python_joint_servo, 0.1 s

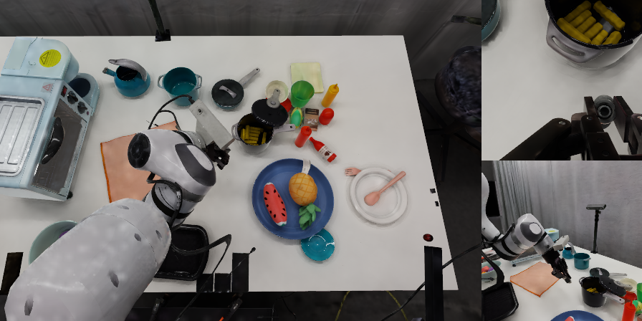R joints 10 25 -18 -120 -51 160 -86, 649 -116 94, 33 -43 -84, -79 -61 0, 21. Camera 345 -165 882, 32 0 -95, 0 -100 0
arm.servo_j([0.177, 0.439, -0.321, -2.093, -0.895, 2.799, -1.509])
arm.gripper.move(0.021)

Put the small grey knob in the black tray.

arm.servo_j([0.248, 0.380, -0.347, -2.172, -0.923, 2.732, -1.361])
arm.gripper.move(0.000)
